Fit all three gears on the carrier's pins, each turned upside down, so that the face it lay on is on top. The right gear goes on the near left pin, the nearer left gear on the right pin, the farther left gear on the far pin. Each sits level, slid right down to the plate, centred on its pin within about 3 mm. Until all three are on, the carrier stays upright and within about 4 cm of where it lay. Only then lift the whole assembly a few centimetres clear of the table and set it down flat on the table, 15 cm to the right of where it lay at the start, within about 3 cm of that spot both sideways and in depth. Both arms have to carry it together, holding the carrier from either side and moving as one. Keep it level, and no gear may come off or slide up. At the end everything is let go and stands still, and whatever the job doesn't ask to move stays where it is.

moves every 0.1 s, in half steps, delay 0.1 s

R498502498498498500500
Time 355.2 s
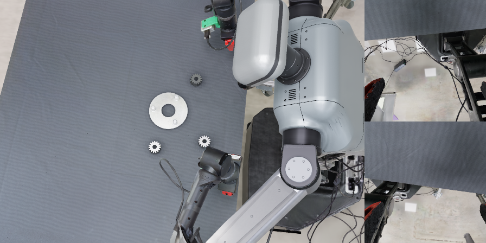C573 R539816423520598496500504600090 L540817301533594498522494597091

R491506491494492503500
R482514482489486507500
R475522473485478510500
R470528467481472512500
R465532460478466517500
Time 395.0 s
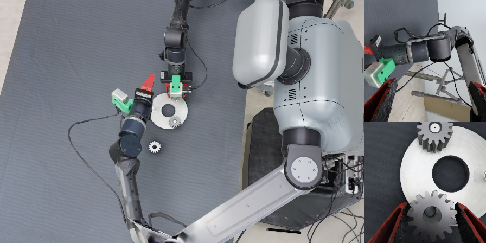C573 R492842378500587450400500500042 L475778364522539589513408536067

R502518500
R504512500
R500508500
R502508500
R502508500
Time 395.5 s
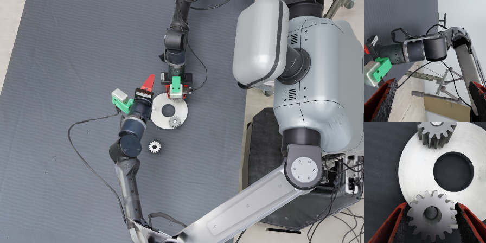C573 R492845378500587450400501501042 L475778364522539589513408536067

R502506500
R502506500
R500506500
R500508500
R502508500
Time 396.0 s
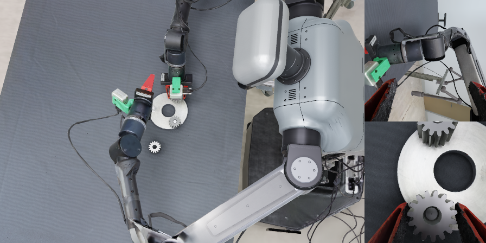C573 R492847378500587450400501501042 L475778364522539589513408536067

R502506500
R502506500
R502506500
R502504500
hold
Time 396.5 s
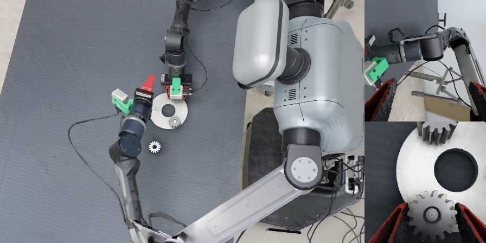C573 R492848378500587450400501501042 L475778364522539589513408536067

hold
hold
R500500500500500498527
R500500500500500500527
R500500502500500500519
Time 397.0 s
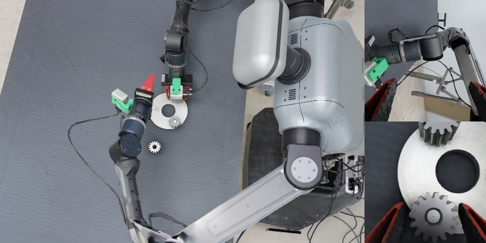C573 R493848378501586450400501500057 L475778364522539589513408536067

R498498504
R498478504
R498456504
R496446504
R495448507
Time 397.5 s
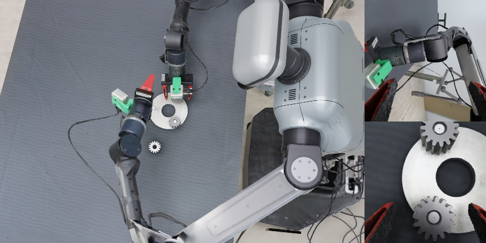C573 R493843377501586449400502500068 L475778364522539589513408536067

R495468509
R497486508
R499498508
R501500506
R501500506
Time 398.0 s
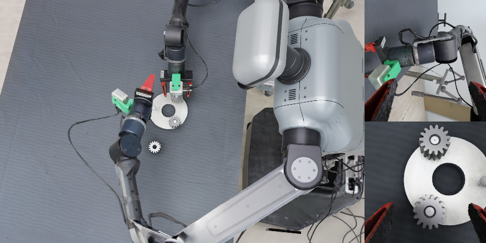C573 R492837377501586449400501500068 L475778364522539589513408536067

R499500506
R498500504
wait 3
L502506500500502504500
L503524494498508514500
L506552483494516531500
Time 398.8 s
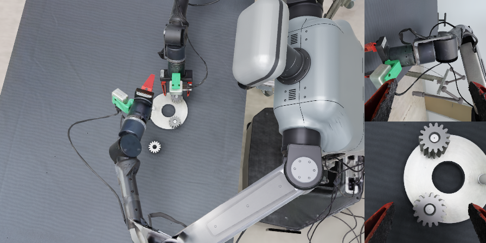C573 R492837378501586450400501500068 L475779364523539589517408536067

L507576475491522543500
L508596467488528554500
L509610459487534560500
L508618451483540562500
L505622443481544563500
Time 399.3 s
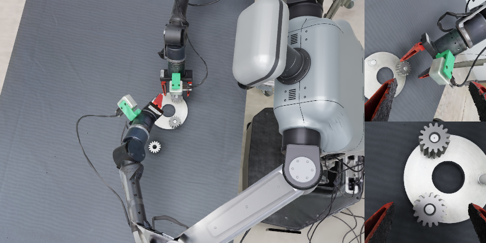C573 R492837378501586450400501500068 L475800355520558579566433533067

L501618441479548563500
L499612440479546559500
L497600444480544553500
L498588446479540543500
L499570454482534534500
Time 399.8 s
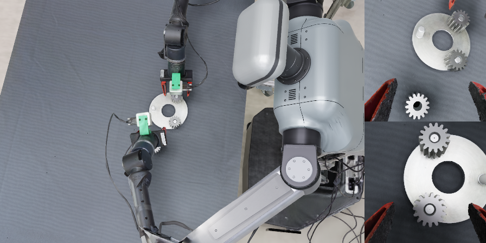C573 R492837378501586450400501500068 L473828341509580559599485504067

L498552466487526526500
L500532480492516515500
L503514492496506504500
L504504500
hold
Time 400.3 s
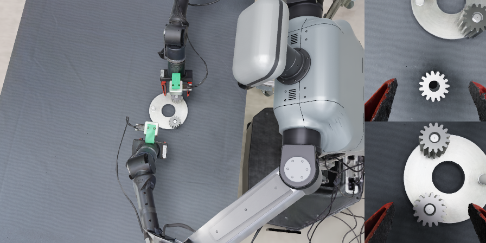C573 R492837378501586450400501500068 L473837334505586551599501489067

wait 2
L502530500
L505586495
L511604495
L520566500
L513522507
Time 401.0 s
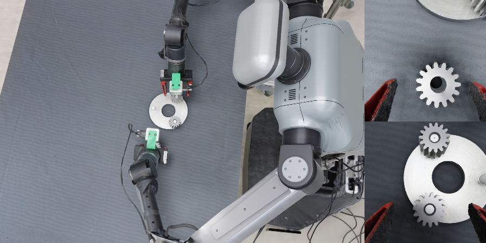C573 R492837378501586450400501500068 L474850332505587550599501489067

L499500506
L496498504
L496498504
L496498504
L498498504
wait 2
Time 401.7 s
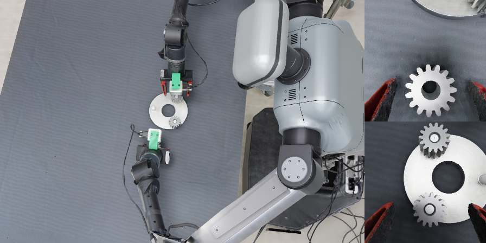C573 R492837378501586450400501500068 L474852333505586550599500489067

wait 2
L500500500500500500460
L500500500500500500460
L500500500500500500474
L502500500500500500487
L502502500500500500487
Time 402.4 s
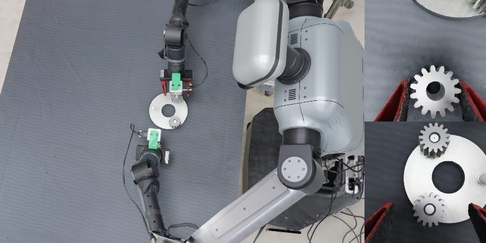C573 R492837378501586450400501500068 L474851333505586550599501489042

L500502498500500500487
R500486500503496508500 L500476500
R500470498506490515500 L500452502
R497456494507484525500 L497426510500490502490
R495450495508482531500 L491414513500480504490
R497446494508480533500 L494408521502472504490
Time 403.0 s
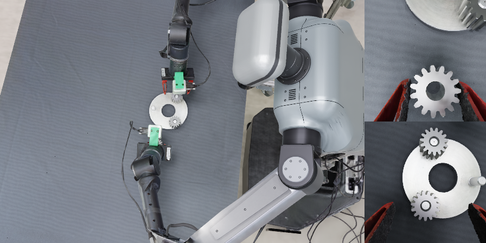C573 R492832378494588454401489493068 L476843335504587550600499494042

R497444494508478533500 L495410523500464504490
R497446494508478533500 L495412529501464506490
R497446492508478533500 L498412534501466506490
R499454492508478533500 L500426534506478497490
R499462494508478533500 L502438536511490489490
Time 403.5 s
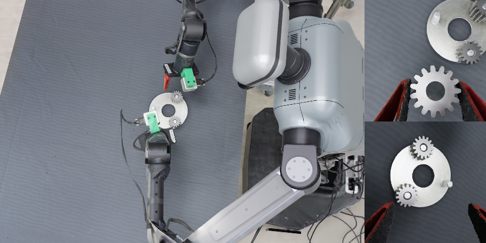C573 R491820378476587458411463474068 L476824340489587548596498527042

R501468492508478533500 L501448528510490483490
R501470492508478531500 L497450529510490483490
R503470490508478531500 L498452530512490482490
R503470492508480531500 L498454530512488482490
R505472491506478532500 L499456528512488480490
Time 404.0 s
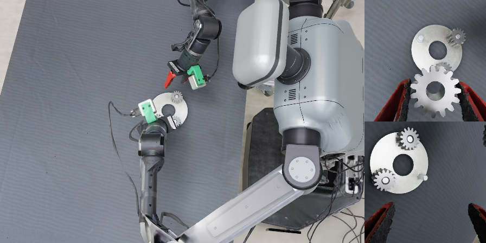C573 R489811377458581459432442455068 L478813347499584554591479535042

R505476491508478531500 L499456528512490480490
R505480493507480529500 L497458529512490480490
R507480493507480529500 L499460528512488482490
R505480495507480529500 L499462528512488480490
R506482497507480529500 L501464526510490481490
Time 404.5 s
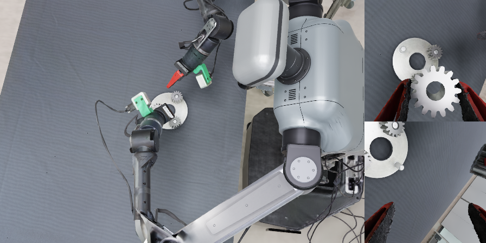C573 R489804375444570455461430440068 L479805353508578562581458541042

R504484500507482529500 L499466526510488481490
R506486501507482527500 L501466526512488480490
R506486501507482527500 L501468524512488480490
R504486500507482529500 L501468524512488480490
R504488500507480529500 L501470524512488480490
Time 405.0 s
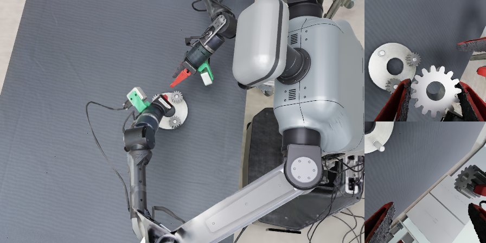C573 R488798375434556450494429430068 L480798358516570570567441544042

R506490499507480527500 L501472522512488478490
R504490504509482529500 L500474520512488478490
R504490504507482529500 L498474520512488478490
R504492504507482527500 L500476520512488478490
R501494506509484529500 L502480520510488479490
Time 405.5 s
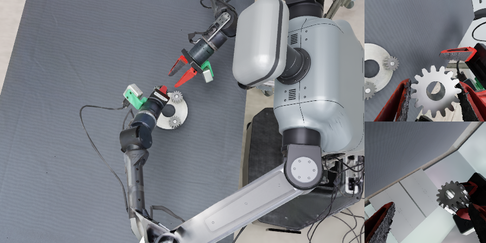C573 R489793373431540440527437427068 L481792363521560577550426544042

R499494506509484529500 L502482518510488479490
R499496506509482529500 L502482518512488478490
R499496506509482529500 L502484516512488478490
R499498508509484529500 L502484514511488477490
R499498506509484529500 L499486512511488477490
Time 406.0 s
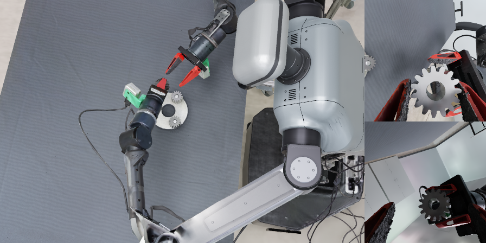C573 R489789372433525430556455430068 L482788367523549584531414541042

R499500506509484529500 L497488512511486477490
R497500506507486523500 L497488510508488481490
R497500506506490517500 L499490506507492487490
R497502506505496509500 L498492504503496494490
R498502504 L498496500
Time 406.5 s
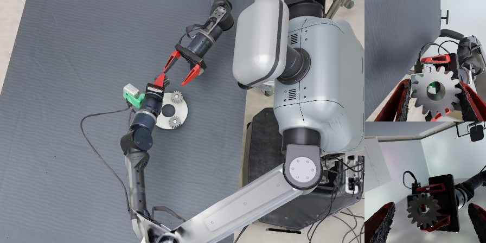C573 R489787373438516423572473436068 L482785370523539589514408537042

L498496500
L498496500
L498496500
L498496500
L498496500
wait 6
R480492488
R448474468
R441462457
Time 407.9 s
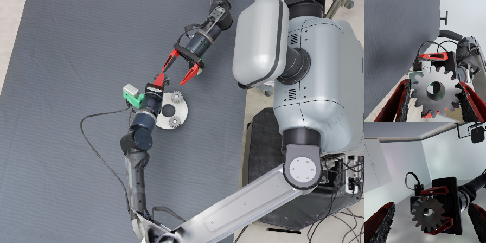C573 R487788373437517424571473435068 L482785370523539589513408537042

R468464464496496504500
R492480481
R499494492
R500498496
hold
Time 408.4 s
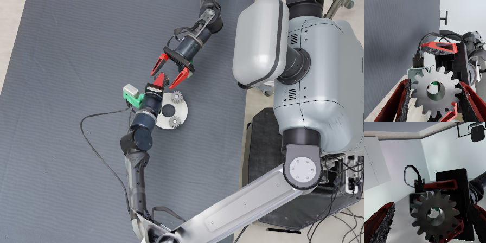C573 R481784368438516423572474436068 L482785370523539589513408537042

R502498496
R502498498
hold
R502498498500500500460
R500498498500500500460
R500498498500500500474
R500500502500502500487
R500500502500502500487
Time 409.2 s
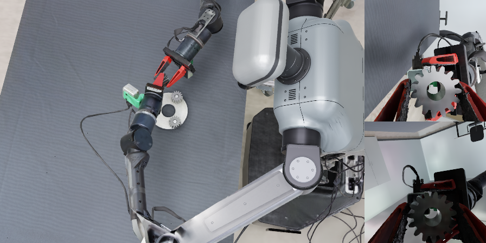C573 R481783368438516423573474437042 L482785370523539589513408537042

R498502502500502500487
hold
hold
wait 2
L500500500500500500517
L500500500500500500517
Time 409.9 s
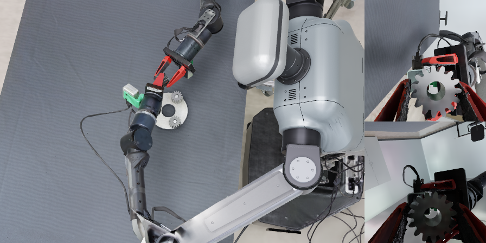C573 R481783368438516423572473436042 L482784370523539589513408537043

L500500498500500500512
R504496498 L500502498
R504496496 L482484480
R502496498 L464468464
L468450437
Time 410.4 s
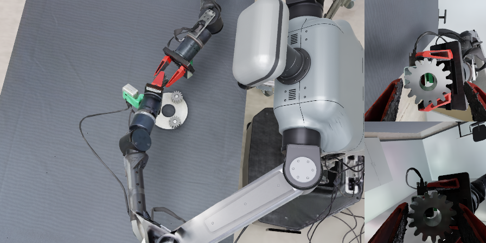C573 R480784368437516424571473435042 L481782368525538589512408536057

L488438419
L511434404
L521434401
L525438404
L526442412
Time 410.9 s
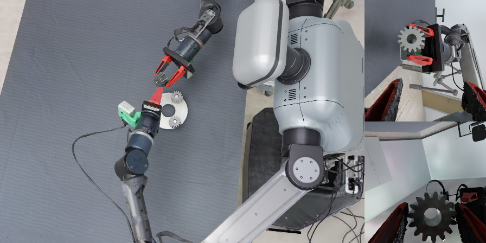C573 R480784368437516424572473435042 L483768349524538589512408536057

L514466446
L499488476
L499498494
L502502500
hold
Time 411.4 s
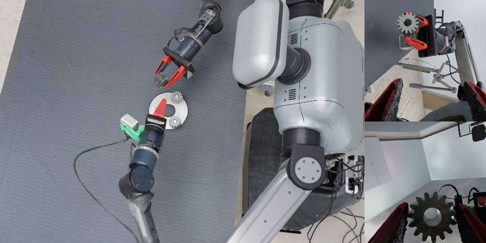C573 R480784368437516424572473436042 L485762340522539590513408536057

R498504500500500498490
R492512501501502492490
R480524502500506484490
R468536504499510478490
R460548505498512470490
R458556503498514464490
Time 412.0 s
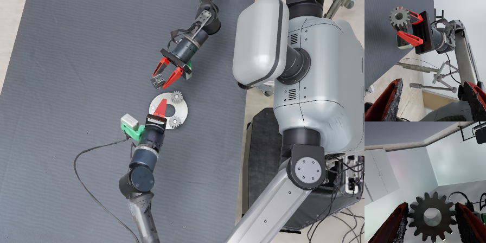C573 R477790369437524426565463433042 L485762340522539590513408536057

R454562505499516460490
R456568505499520454490
R456572505496524450490
R460574505496524448490
R464574504496526446490
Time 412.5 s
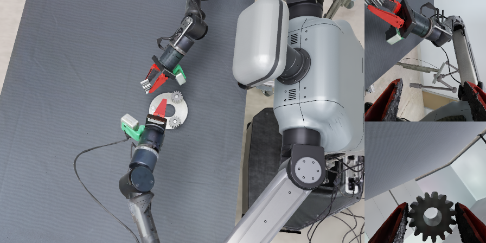C573 R468808372440549436531441426042 L485762340522539590513408536057

R468572506497530444490
R474568503497530442490
R482562500495532440490
R490556499495534442490
R498548496497534442490
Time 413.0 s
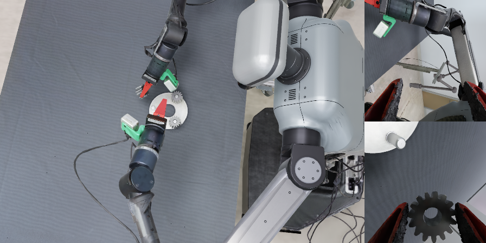C573 R463826375458575449475436427042 L485762340522539590513408536057

R503540492497534442490
R507530487497534444490
R510520483498532448490
R514512480496530450490
R516506478496528452490
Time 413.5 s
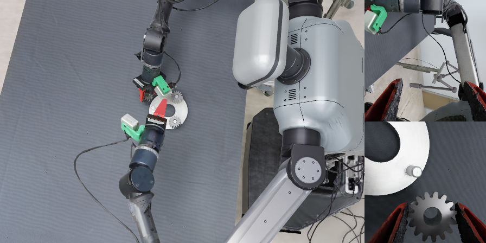C573 R466836374486588455427460445042 L485762340522539590513408536057

R516500478499526454490
R516496478499524460490
R513492476498520466490
R514490478498516470490
R510490483499514474490
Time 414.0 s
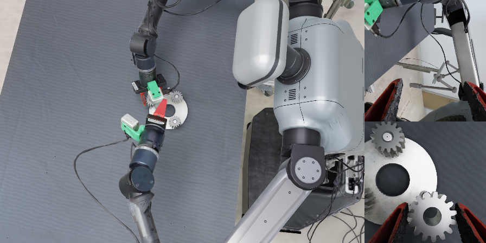C573 R471835370509588454407490464042 L485762340522539590513408536057

R506490485498510480490
R503494490499506488490
R502498496
hold
hold
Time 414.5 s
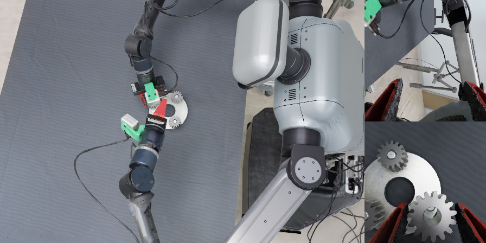C573 R472834368516587453405500469042 L485762340522539590513408536057

hold
hold
hold
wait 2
R498512498
R496536498
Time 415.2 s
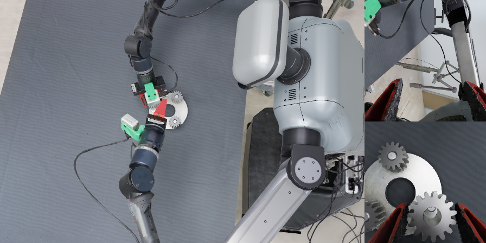C573 R472834368516587453405501470042 L485762340522539590513408536057

R500546500
R506532497
R508514497
hold
hold
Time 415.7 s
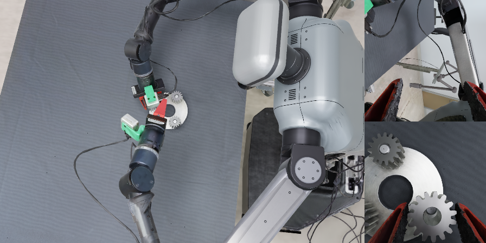C573 R472840368516587453405502470042 L485762340522539590513408536057

hold
R500504498
R500504498
R500510498
R500514500
R500516500
R502514498
R502514498
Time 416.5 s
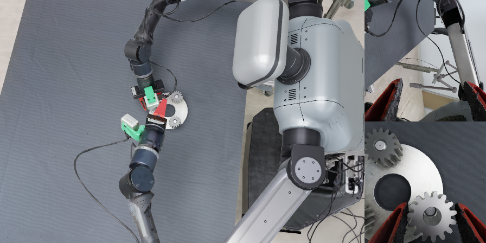C573 R472842368516587453405501470042 L485762340522539590513408536057

R502512498
R500512500
R500508500
R502508500
R500506500
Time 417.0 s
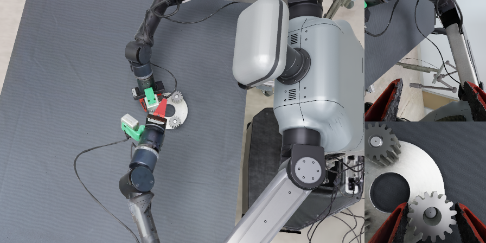C573 R472844368516587453405501470042 L485762340522539590513408536057

R500508500
R500508498
R502506498
R502506498
R500506500
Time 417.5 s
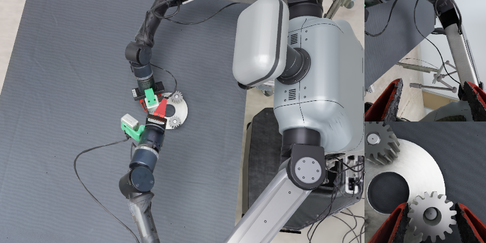C573 R472846368516587453405501470042 L485762340522539590513408536057

R500506500
R502506500
R502506500
R502506498
R500506500
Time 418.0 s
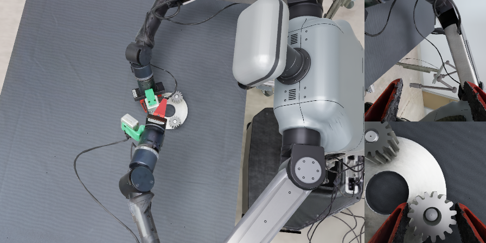C573 R472847368516587453405501470042 L485762340522539590513408536057

R500508500
R502506500
R502504498
hold
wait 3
R500500500500500500517
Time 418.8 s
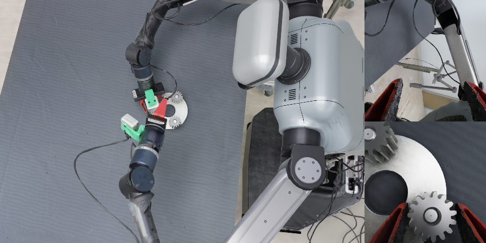C573 R472848368516587453405501470042 L485762340522539590513408536057

R500500500500500500517
R500498500500500500512
hold
R500478502
R500456502
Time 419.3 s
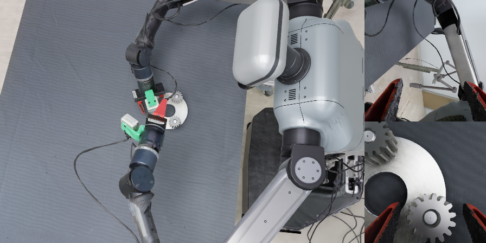C573 R472847367516586452405501470057 L485762340522539590513408536057

R498444504
R495446511
R495468513
R495488513
R499498510
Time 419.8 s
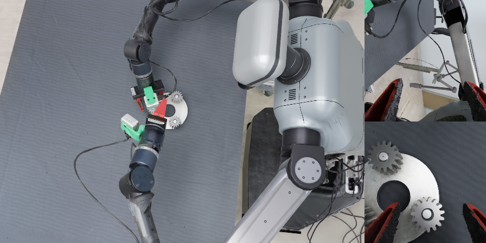C573 R471837366516586452405500469057 L485762340522539590513408536057

R501500510
R501500508
R503500508
R503500506
R500500504
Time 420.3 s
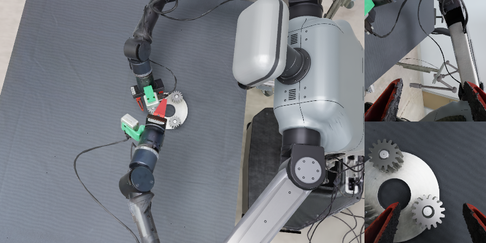C573 R472837367516586452405501469057 L485762340522539590513408536057

hold
hold
R529506509496494496500
R594516525481478490500
R646520541466470486500
R630522547472480485500
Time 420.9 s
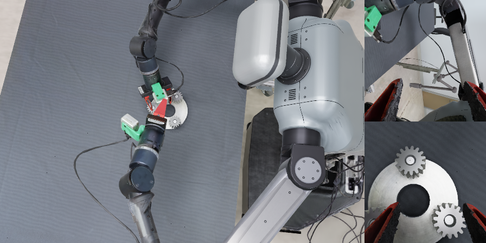C573 R483837368524581446409500458057 L485762340522539590513408536057

R565516535489496489500
R514508514
hold
hold
hold
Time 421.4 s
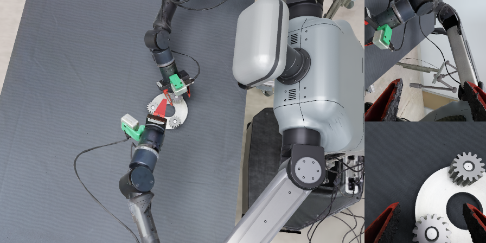C573 R495840374532574441411502454057 L485762340522539590513408536057

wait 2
L500502500
L500512500496502502500
L500528502493504507500
L501544506491506511500
L503558510487510512500
L503570512486512514500
L503578512484512516500
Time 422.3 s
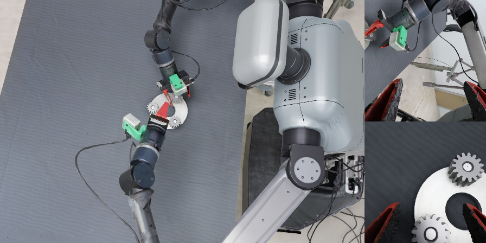C573 R495840374532574441411501454057 L485772341523548585524413543057

L501588512482514518500
L501594512480516522500
L500598514480516522500
L498600516481516524500
L496600517481516526500
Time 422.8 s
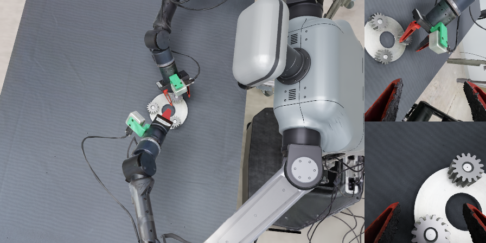C573 R495840373532574441411501454057 L484794343520566572547429552057

L496600519483516526500
L494596521483516528500
L493594525485514528500
L493586529487514530500
L494580531487514530500
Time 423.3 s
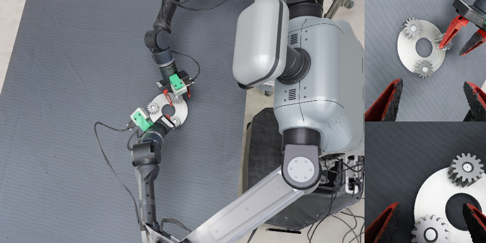C573 R495840373532574441411501454057 L480818346507580559571454554057

L492572533489512529500
L490562537493510527500
L493556539495510527500
L495548539495508527500
L497540539497506523500
